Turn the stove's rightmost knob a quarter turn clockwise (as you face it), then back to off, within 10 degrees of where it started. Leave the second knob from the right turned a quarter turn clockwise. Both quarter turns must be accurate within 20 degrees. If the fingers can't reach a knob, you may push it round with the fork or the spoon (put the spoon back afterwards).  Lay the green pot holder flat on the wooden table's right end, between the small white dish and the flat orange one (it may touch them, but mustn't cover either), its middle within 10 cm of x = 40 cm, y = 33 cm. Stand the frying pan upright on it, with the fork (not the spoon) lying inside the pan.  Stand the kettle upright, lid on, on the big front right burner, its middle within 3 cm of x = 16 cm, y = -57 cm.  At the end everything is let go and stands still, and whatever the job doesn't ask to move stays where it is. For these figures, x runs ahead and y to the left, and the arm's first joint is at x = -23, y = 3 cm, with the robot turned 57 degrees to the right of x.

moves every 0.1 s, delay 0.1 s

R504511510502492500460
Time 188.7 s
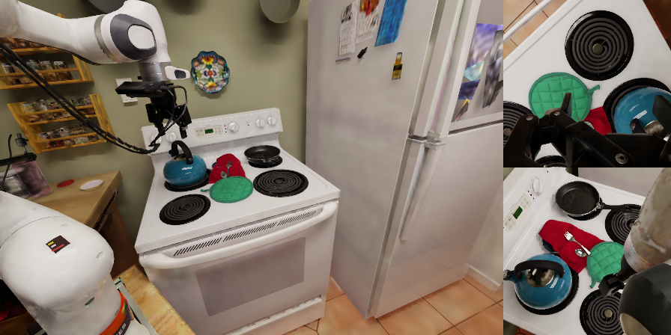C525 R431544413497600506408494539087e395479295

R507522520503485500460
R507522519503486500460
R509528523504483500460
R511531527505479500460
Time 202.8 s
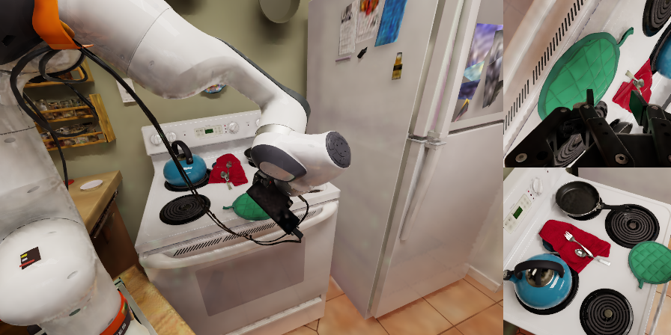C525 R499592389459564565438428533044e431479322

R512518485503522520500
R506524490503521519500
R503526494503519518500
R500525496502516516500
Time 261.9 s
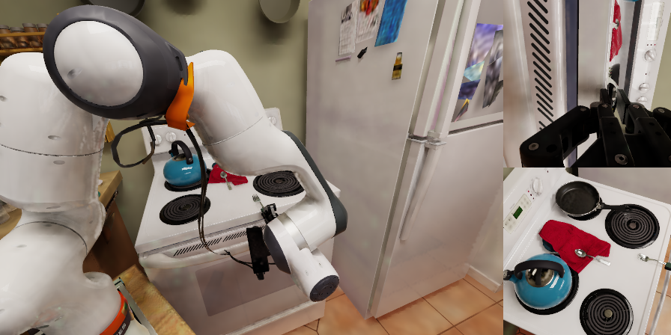C525 R500611397471517594494401516013e460495325

R499455495499501487487
R497442495498501483490
R494434508498502480493
R491428522498502477500
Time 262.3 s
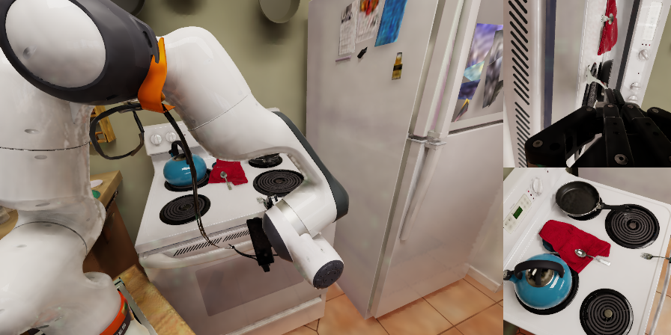C525 R504602397474520594484403516004e453490324

R486428542500501477500
R484431557501501477500
R482449545502500484497
R483454546502500484497
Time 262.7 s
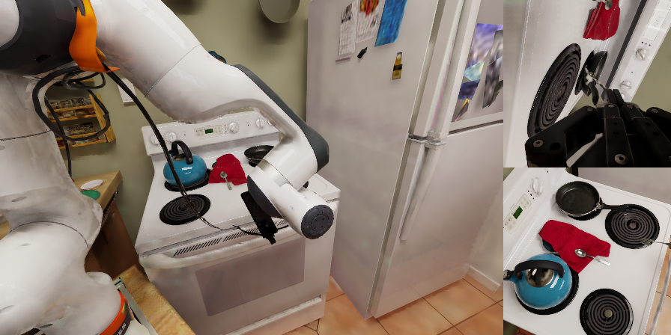C525 R505585408480527594463409518003e437481323

R487455547503501483497
R491452556503502481497
R492448564503501479497
R492451563503501481497
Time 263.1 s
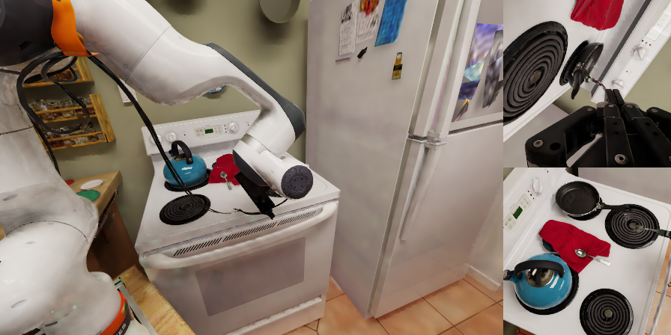C525 R504575422486530594448416519003e428479324

R494456557503500483497
R496462551503500485497
R497471535503500489497
R498474536503500489497
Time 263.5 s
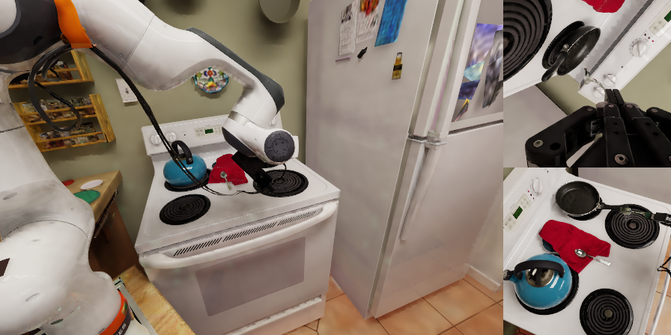C525 R503565438492533594435426520003e423478326

R499475539504500488497
R500474547504500487497
R498479540503499490497
R499481543503499490497
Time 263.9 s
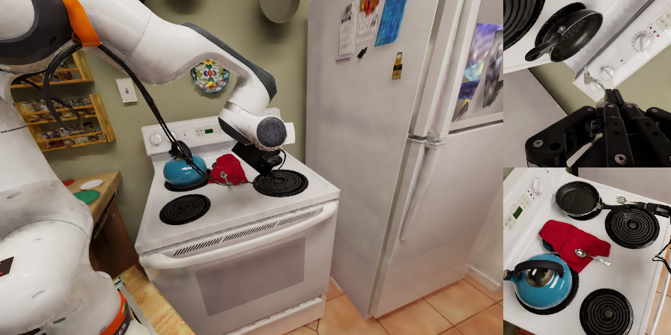C525 R504560447497533594428434520003e423479327

R501481546503499489497
R503480551503499488497
R501483543503499490497
R501483545503499490497
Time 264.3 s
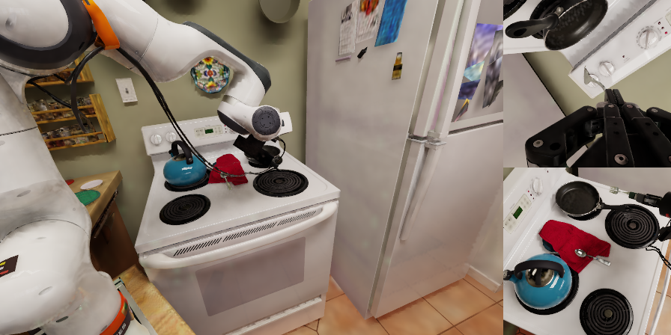C525 R506556458500534594421442521003e426480331

R502482547504499489497
R503480552504499488497
R501483544504499491497
R501483546503499490497
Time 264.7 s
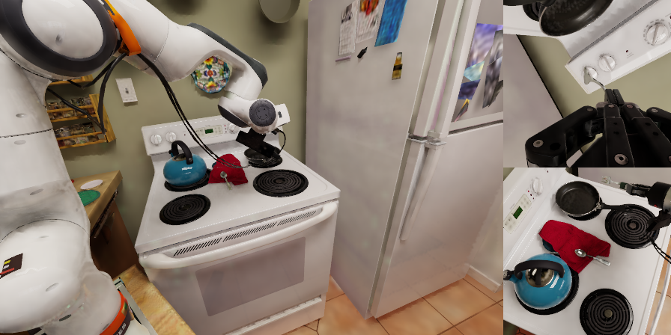C525 R507553469504533594415451521003e430482336

R502482548503500489497
R503480553503500488497
R500482545503499490497
R500483547503499490497
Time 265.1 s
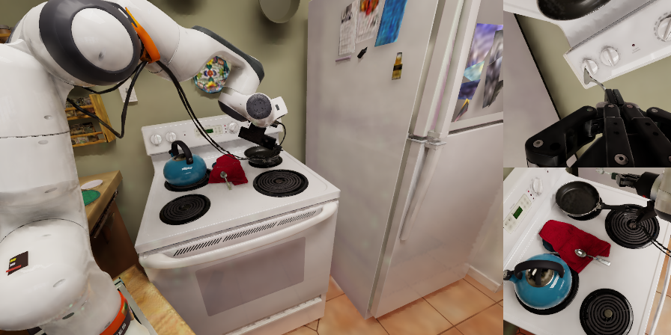C525 R509550480508533594411460521003e433485342

R502484548503499489497
R503483554503499487497
R501485545503499490497
R500491548503498493497
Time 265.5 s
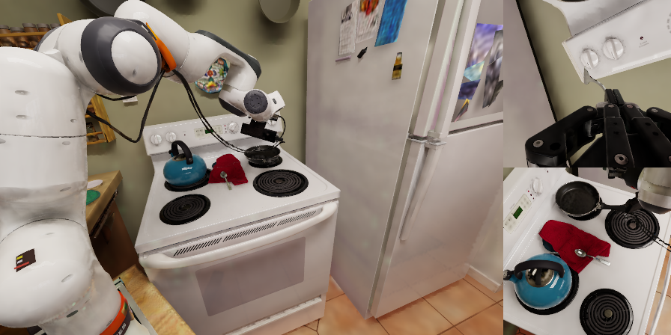C525 R511547491512531594407470522003e437490348

R500495547503498495497
R501496547502498496497
R500496540502498497497
R498497536502498498497
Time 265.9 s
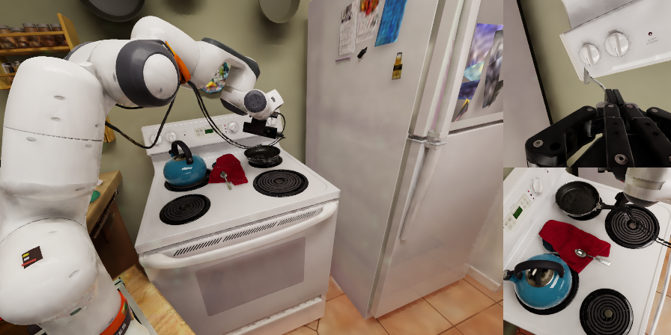C525 R512548501513530594406474521003e440495355

R497496532
R497496529
R496495525
R495495522
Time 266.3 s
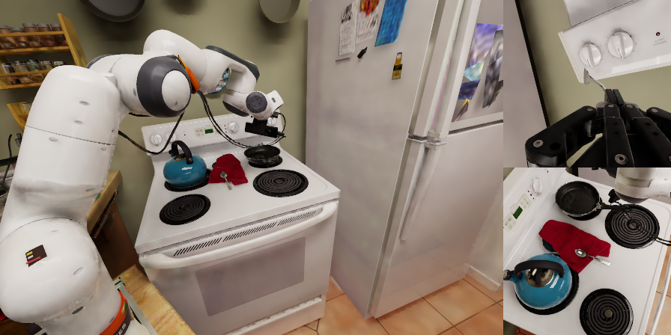C525 R513549508514530595405476521003e443501360

R494495520
R493495519
R493495519
R493495518
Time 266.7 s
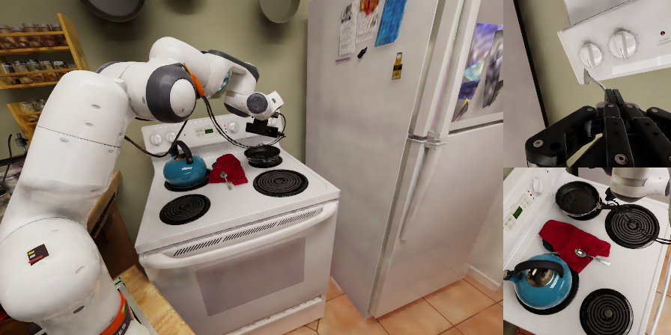C525 R514550512514529595405476521003e444504363

R493495516
R493494513
R492493510
R492493508
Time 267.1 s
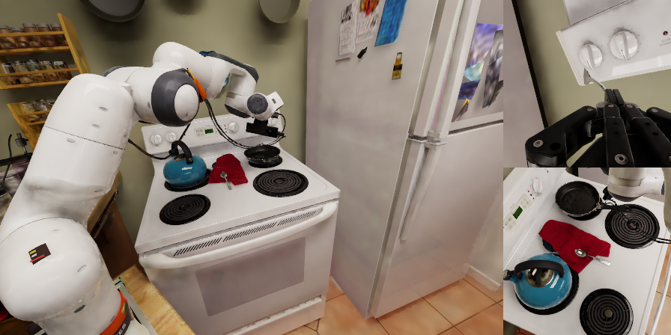C525 R514551514514529595405476521003e444506365

R491492507
R491493507
R491494506
R494496505
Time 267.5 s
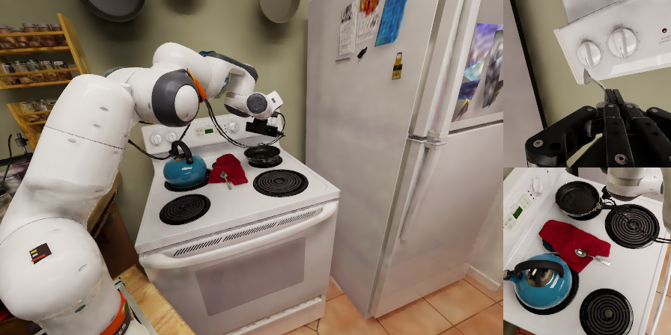C525 R513550515513529595405475521003e444506365

R497498502
hold
hold
hold
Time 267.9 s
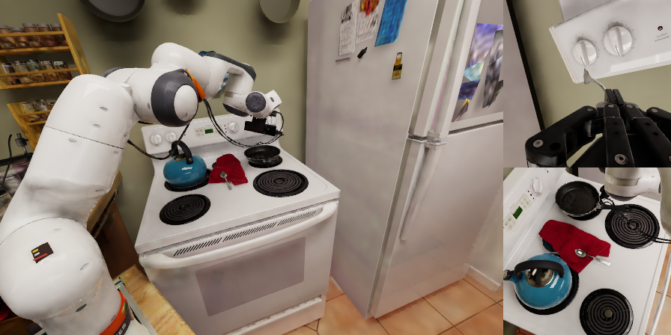C525 R512549516513529595405475520003e443506366

hold
hold
hold
hold
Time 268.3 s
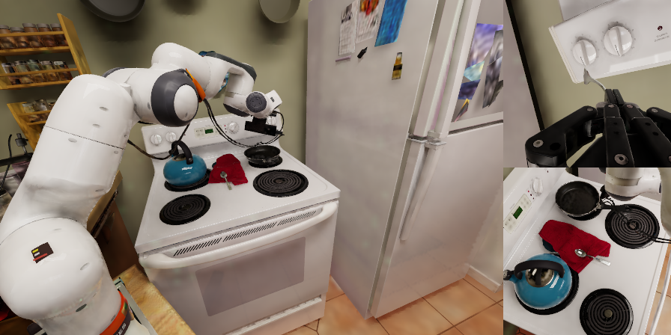C525 R512549516512528595405475520003e443506366

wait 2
R498504506501501501497
R497507511
R496508514501501502497
R495507517
R496505516
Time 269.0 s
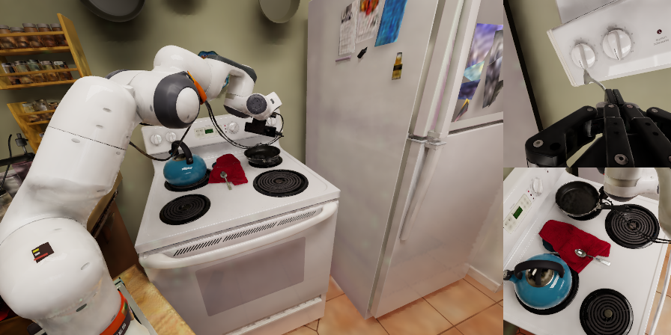C525 R512551518512528595405474519003e444508367

R497503515
R498502513
R499502512
R499502512
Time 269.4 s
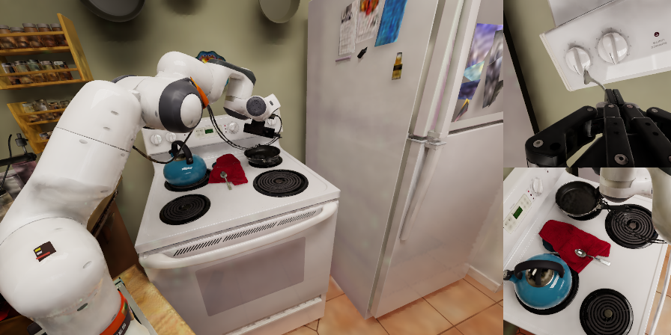C525 R510552521510528596406473518003e444511369

R500502512
R501502509499503500497
R502501506499503500497
R503500504499503499497
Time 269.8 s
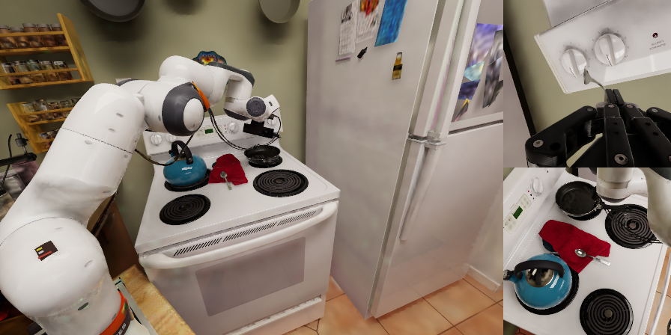C525 R509553524509528596406472517003e444513371

R503499502500503499497
R503499502500503499497
R503500502500503499497
R502500502500503499497
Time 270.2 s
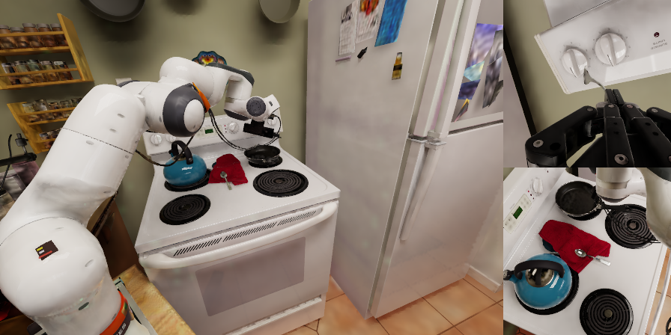C525 R509553524510528596406472518003e444513372

hold
hold
hold
hold
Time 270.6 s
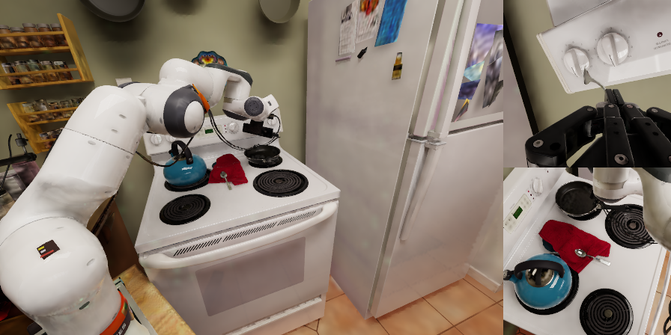C525 R509553525512528595406473520003e443514372

hold
hold
hold
hold
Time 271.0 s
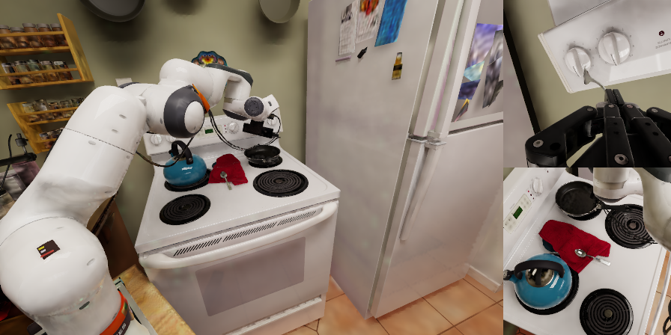C525 R510553525513528595406472520003e443514373

R500500500
R502500501
R505498502500501505497
R509497503501503512497
R510497504502504517497
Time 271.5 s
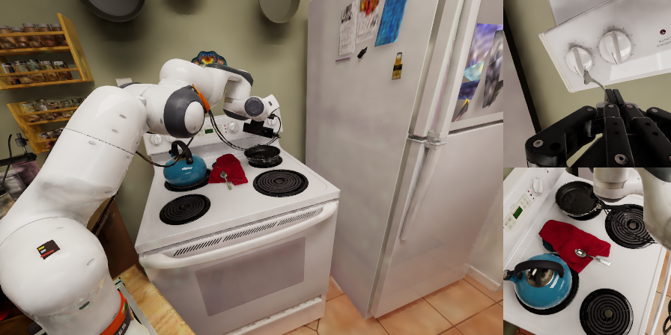C525 R511553525513528595407470521003e444515373

R509497505502504518497
R507499505502503515497
R508500504501503516497
R510501503502504518497
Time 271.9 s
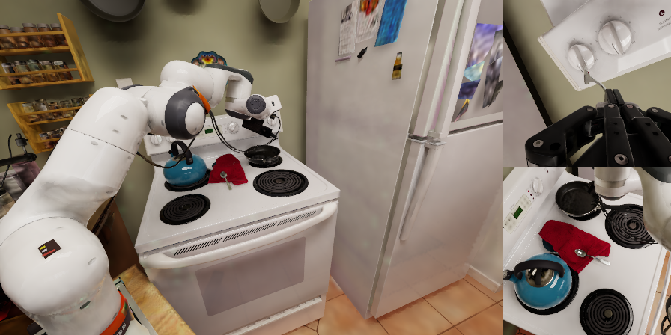C525 R513551525514527595414456525003e444516373

R511501503502504520497
R511502502502505521497
R510504501501503516497
R507505501500502510497
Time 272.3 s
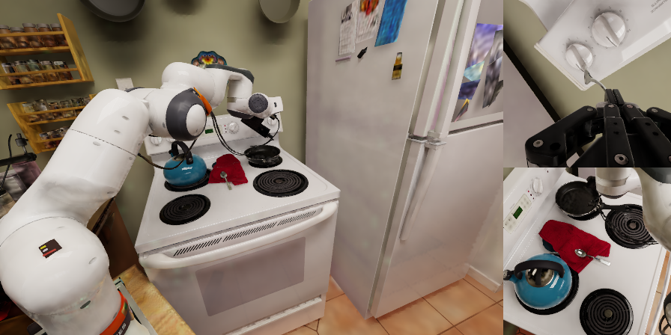C525 R515549526513526596425440527003e444517374

R506506500499500505497
R505507500498500503497
R504507500
R504507500
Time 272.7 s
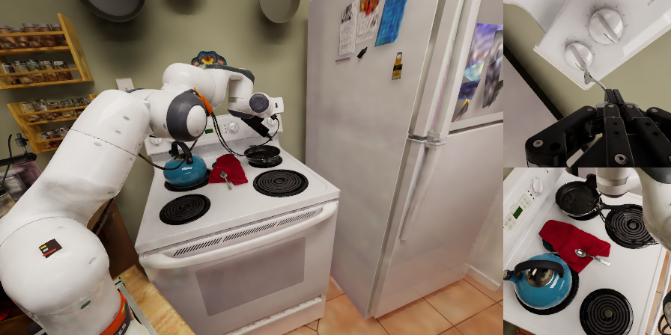C525 R515549526513526596428436528003e444517374

R503508499
R503508499
R502507499
R501506499
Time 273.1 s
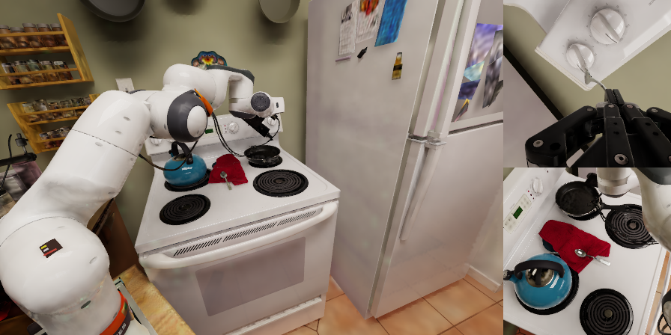C525 R516550526513527595429436528003e444518375

R500503499
hold
hold
hold
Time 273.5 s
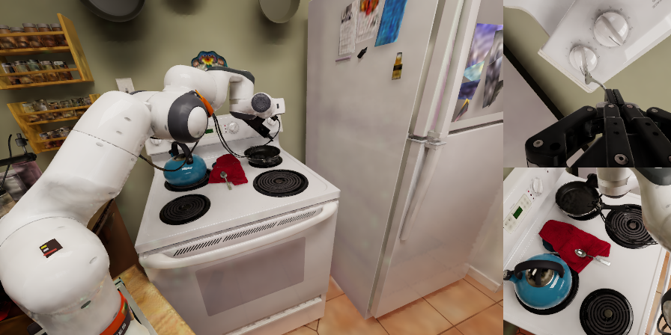C525 R516551526513528595429436528003e445518375

R502499499501502506497
R504498499502503512497
R506498499503505517497
R507498500503505519497
R508498500503506520497
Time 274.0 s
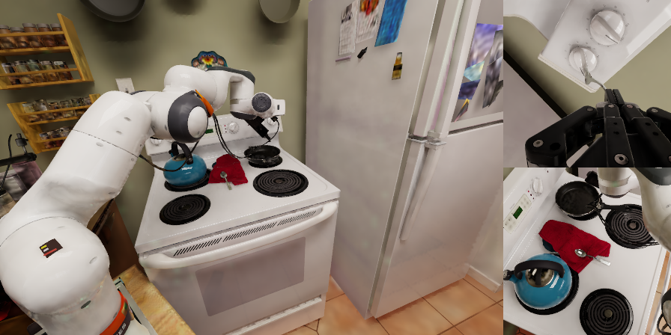C525 R517551526513528595438427530003e445519375

R509498500503506521497
R509499500503506521497
R509499500503506521497
R507499500502504515497
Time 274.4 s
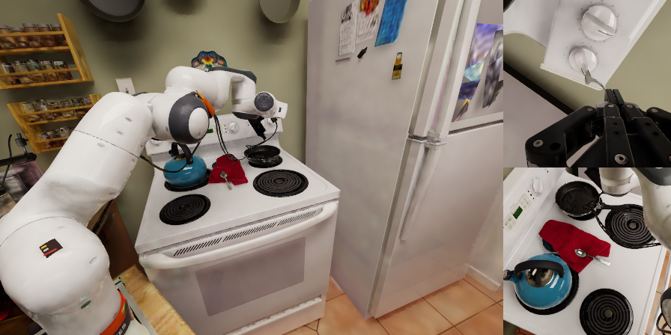C525 R519550526512528595456416531003e445519375

R505499501502503509497
R503499501501501504497
R502499501
hold
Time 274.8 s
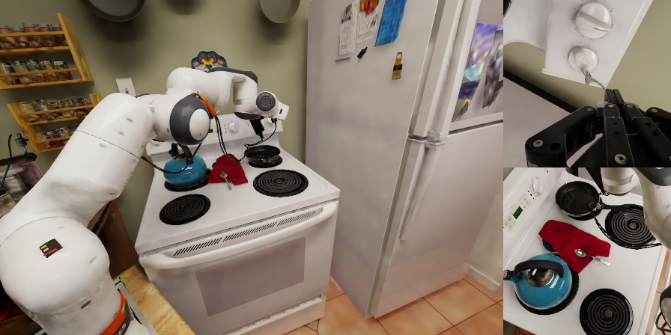C525 R520550526512528595466411531003e446520375

hold
hold
R503500500501502506497
R504500500502504512497
